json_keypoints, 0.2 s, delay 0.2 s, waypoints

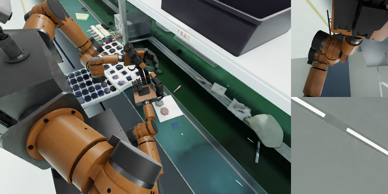R 399 -60 267, 13 19 97, 23 -96 15, 50, tips -94 -73 150, -111 -134 151, -78 -140 150, -38 -90 42, -19 -109 34. L 413 -44 277, -19 -98 -10, 77 -9 -63, 71, tips -95 69 153, -117 143 154, -93 162 152, -37 90 42, -18 109 35. Camera 70 -559 823, 32 51 -80, 84 -54 0
{"right": {"points": [383.1, -82.3, 149.8, 390.8, -26.1, 261.2, 407.1, -93.4, 272.0], "thumb": [-94.0, -72.5, 150.1], "index": [-111.2, -133.5, 151.3], "middle": [-77.7, -140.5, 150.4], "ring": [-37.5, -90.5, 42.1], "little": [-18.9, -108.9, 34.4]}, "left": {"points": [436.0, 73.0, 288.3, 448.0, -48.2, 248.2, 378.2, -40.2, 305.3], "thumb": [-95.1, 68.7, 153.5], "index": [-117.4, 143.1, 154.5], "middle": [-92.9, 161.7, 151.8], "ring": [-37.1, 90.5, 42.0], "little": [-18.4, 109.1, 34.8]}}

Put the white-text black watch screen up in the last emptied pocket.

{"right": {"points": [383.0, -82.3, 149.7, 391.2, -27.3, 261.3, 407.0, -92.3, 271.7], "thumb": [-94.4, -72.0, 150.6], "index": [-111.5, -133.9, 151.3], "middle": [-77.6, -140.4, 150.4], "ring": [-37.5, -90.6, 42.3], "little": [-19.1, -109.1, 34.2]}, "left": {"points": [435.0, 71.3, 287.5, 446.6, -49.9, 247.8, 377.5, -41.9, 304.1], "thumb": [-94.6, 68.8, 153.3], "index": [-117.3, 143.0, 154.5], "middle": [-92.6, 161.2, 151.9], "ring": [-37.2, 90.7, 42.2], "little": [-18.7, 109.4, 34.6]}}
